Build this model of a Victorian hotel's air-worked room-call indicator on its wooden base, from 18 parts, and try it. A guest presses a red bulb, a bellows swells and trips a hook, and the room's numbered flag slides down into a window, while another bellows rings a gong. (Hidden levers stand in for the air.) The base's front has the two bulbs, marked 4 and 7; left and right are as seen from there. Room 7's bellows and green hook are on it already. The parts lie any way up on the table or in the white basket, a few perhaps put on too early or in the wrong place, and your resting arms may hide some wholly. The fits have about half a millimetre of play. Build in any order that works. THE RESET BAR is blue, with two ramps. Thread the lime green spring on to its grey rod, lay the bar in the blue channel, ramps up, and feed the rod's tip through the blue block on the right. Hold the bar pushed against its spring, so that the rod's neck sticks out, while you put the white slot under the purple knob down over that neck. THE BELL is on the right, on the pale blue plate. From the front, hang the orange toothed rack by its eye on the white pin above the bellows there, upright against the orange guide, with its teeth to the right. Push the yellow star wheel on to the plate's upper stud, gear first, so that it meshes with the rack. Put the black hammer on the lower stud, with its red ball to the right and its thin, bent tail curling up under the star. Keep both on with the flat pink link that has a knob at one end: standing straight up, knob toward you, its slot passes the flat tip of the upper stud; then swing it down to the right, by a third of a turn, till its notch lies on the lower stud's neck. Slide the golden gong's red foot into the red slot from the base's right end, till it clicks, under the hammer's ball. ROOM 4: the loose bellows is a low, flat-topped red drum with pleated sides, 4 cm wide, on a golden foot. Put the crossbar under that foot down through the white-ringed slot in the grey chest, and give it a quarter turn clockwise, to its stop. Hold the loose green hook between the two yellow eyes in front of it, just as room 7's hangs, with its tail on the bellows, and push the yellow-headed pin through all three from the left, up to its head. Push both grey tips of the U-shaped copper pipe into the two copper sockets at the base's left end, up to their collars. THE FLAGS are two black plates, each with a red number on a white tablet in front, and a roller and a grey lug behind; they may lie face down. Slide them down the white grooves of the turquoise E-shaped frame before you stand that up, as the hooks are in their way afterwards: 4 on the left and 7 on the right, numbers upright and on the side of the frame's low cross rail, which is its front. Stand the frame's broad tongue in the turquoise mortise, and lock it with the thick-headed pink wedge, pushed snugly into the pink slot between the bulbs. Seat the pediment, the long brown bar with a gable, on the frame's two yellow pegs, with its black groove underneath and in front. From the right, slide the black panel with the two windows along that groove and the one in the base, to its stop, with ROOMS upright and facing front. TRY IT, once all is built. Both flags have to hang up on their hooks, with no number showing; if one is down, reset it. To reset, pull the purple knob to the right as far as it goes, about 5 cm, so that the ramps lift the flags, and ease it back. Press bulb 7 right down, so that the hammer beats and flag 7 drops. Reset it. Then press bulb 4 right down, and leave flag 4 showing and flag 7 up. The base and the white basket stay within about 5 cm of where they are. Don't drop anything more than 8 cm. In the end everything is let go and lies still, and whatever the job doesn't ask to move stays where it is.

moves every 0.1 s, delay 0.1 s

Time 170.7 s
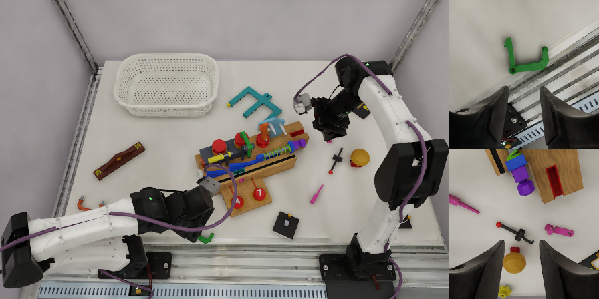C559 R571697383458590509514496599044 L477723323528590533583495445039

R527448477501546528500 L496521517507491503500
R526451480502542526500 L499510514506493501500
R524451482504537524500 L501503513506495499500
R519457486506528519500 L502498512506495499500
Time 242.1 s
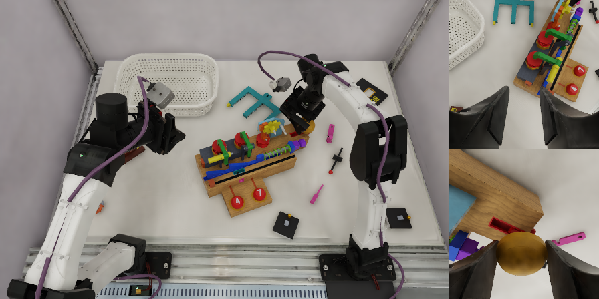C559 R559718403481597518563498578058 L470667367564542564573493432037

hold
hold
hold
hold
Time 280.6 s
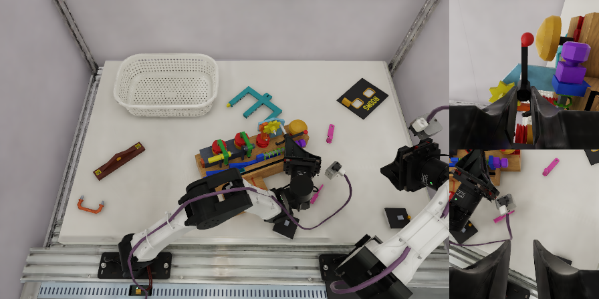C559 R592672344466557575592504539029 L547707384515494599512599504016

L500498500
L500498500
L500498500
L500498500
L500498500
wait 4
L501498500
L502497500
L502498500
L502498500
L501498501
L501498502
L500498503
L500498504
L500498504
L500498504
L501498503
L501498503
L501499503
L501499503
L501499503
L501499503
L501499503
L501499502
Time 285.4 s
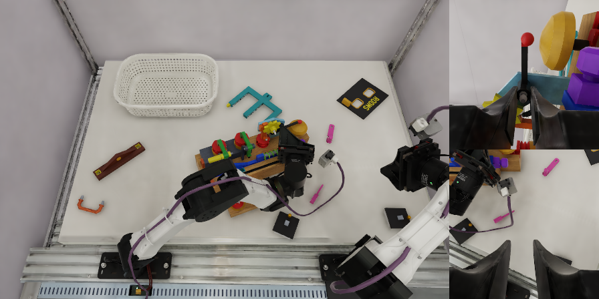C559 R592672344466557575592504539029 L544707393515494599511599504016

hold
L500499499500500498514
L500500499500500498509
L499500499500500498508
hold
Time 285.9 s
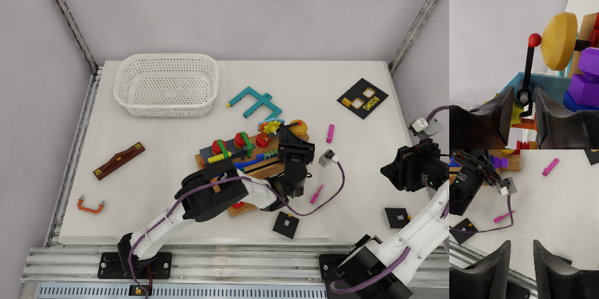C559 R592672344466557575592504539029 L544706393515494599512599504025

hold
hold
hold
hold
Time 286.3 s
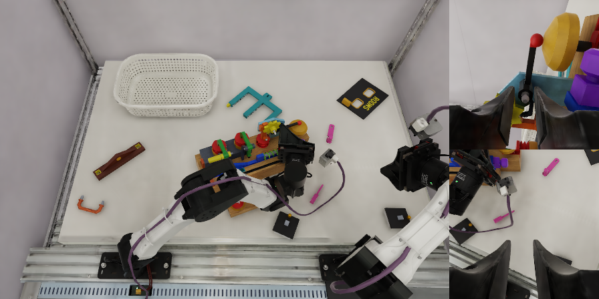C559 R592672344466557575592504539029 L544706393515494599513599504025

hold
L501501496
L502502492
L503502490
L502502488500499502500
L505502480
L506503473500498503500
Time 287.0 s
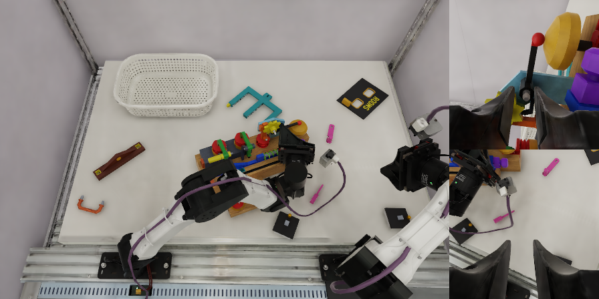C559 R592672344466557575592504539029 L544706392515494599515599504025

L508507463497497504500
L509512456495496505500
L498497459489492496500
L485480465483489488500
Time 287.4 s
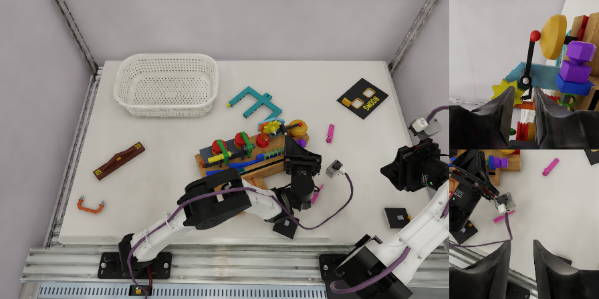C559 R592672344466557575592504539029 L548707380514497599514599501025

L457460483482483477500
L434449496484478470500
L416463504486475469506
L409482507487474473506
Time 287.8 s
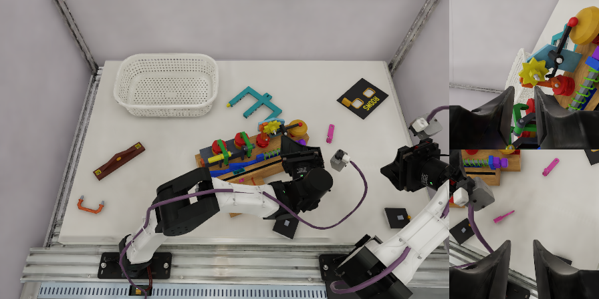C559 R592672344466557575592504539029 L536686376503509600547588491026

L404500504489473477507
L403505499491473479500
L402504493494473479500
L403503490496473480500
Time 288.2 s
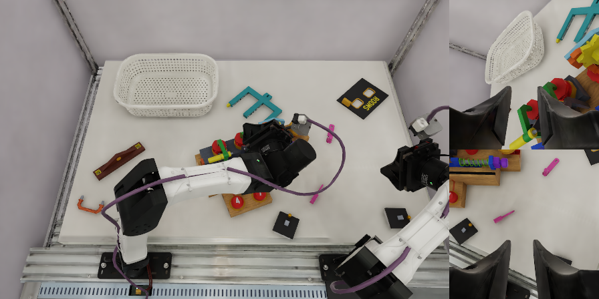C559 R592672344466557575592504539029 L509681379483521596573568498032

L403507486497472481505
L404513484497472484505
L406520481497472486505
L408522478497472486500
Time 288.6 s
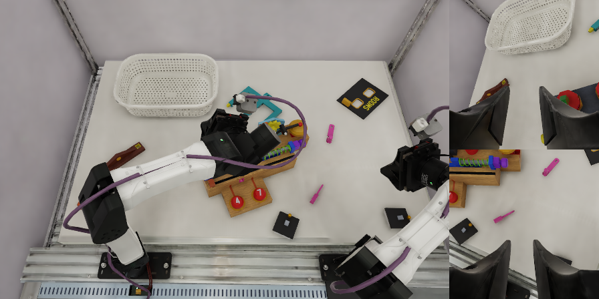C559 R592672344466557575592504539029 L482677377464528589587544521037

L411524475498471486500
L413524472499470486500
L416528469499469488500
L419533467499469489500
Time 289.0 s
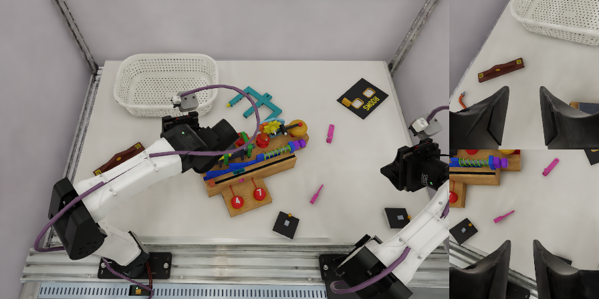C559 R592672344466557575592504539029 L455681372446536576584522549038

L423539465499469490500
L427542463499470490500
L433548462498471490500
L439552463498472491500
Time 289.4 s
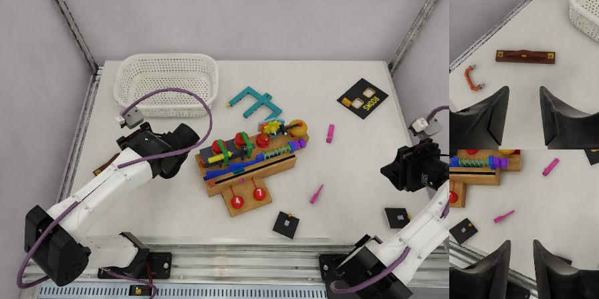C559 R592672344466557575592504539029 L431691361430544557565506575038

L446558466498475492500
L451561470499477492500
L454563474499481494500
L456562477498484496500
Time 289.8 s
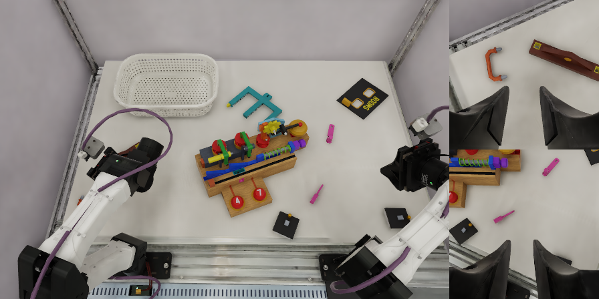C559 R592672344466557575592504539029 L412708350422551536539495592038

L461555483496491500500
L464547487495495502500
L470537488493499504500
L472531485491499505500
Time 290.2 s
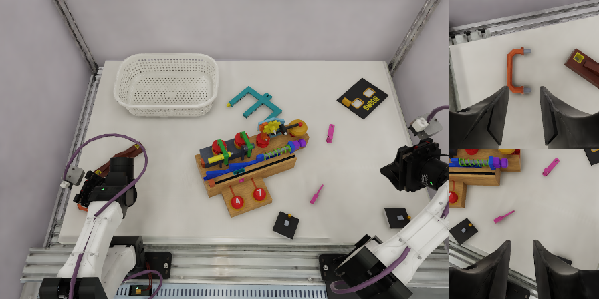C559 R592672344466557575592504539029 L400723342418552525524491597038

L483521490491502504500
L491514494491503503500
L498508499491504502500
L500509497491503501500
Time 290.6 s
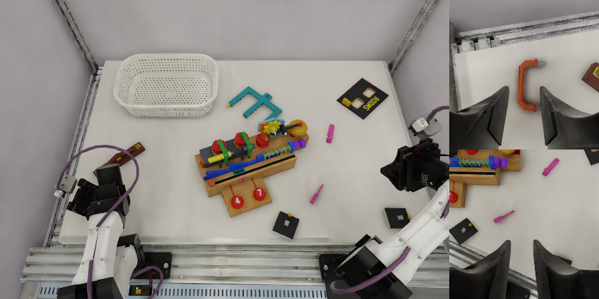C559 R592672344466557575592504539029 L395725341416549525524491597038

L501511494490502501500
L501512493490502500500
L501511493490502500500
L500509493493501500500
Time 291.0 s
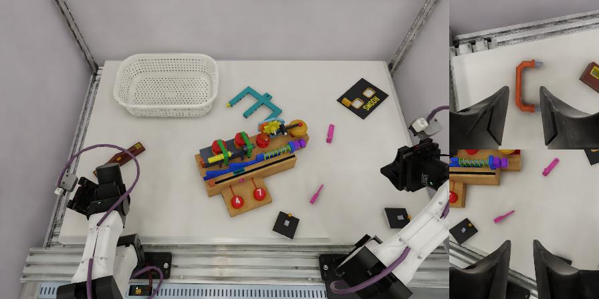C559 R592672344466557575592504539029 L396727341417550524525496597038

L500504495496500501500
L500502497
hold
L499499499
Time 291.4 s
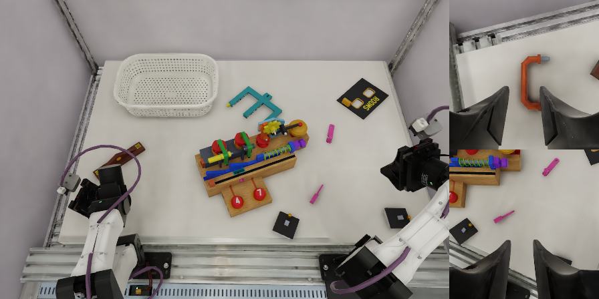C559 R592672344466557575592504539029 L396728340417551523527500596038

L499499498
L499499498
L499499499
hold
hold
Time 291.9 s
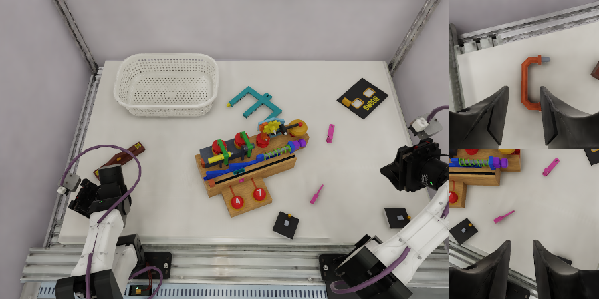C559 R592672344466557575592504539029 L396728340416550522526500597038

hold
hold
R502505510499500498500
R504510521499501497500
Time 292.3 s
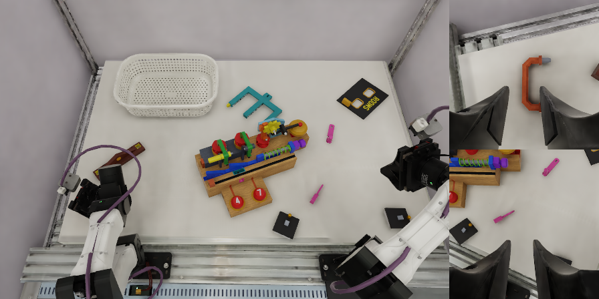C559 R593672344466557575592504538029 L396728340416550522525500597038

R497517536500499497500
R491520547502499497500
R479520557505497499491
R471518564508497501491
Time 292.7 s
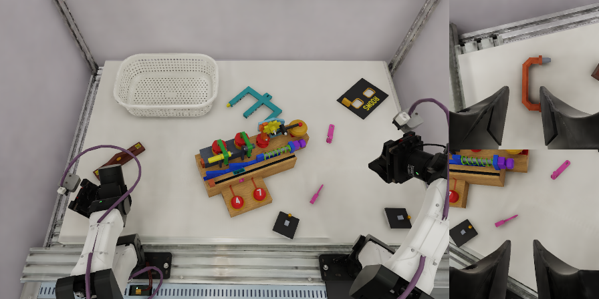C559 R586681354458559569587506548027 L396728340416550522525500597038

R462517566511497505484
R457517566512497507489
R451517560513495510482
R446515555515493513489
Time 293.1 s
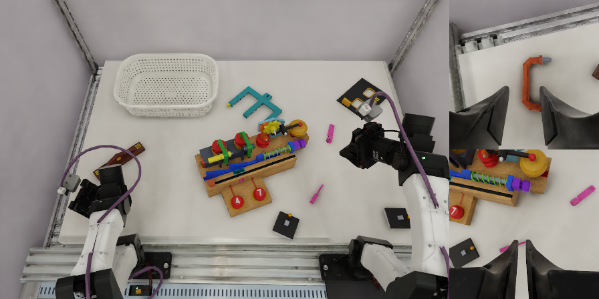C559 R570692368446555564580511559004 L396728340416550522525501597038

R446519548513492514500
R447522542511492514500
R456516544509494511500
R463508546508496508500
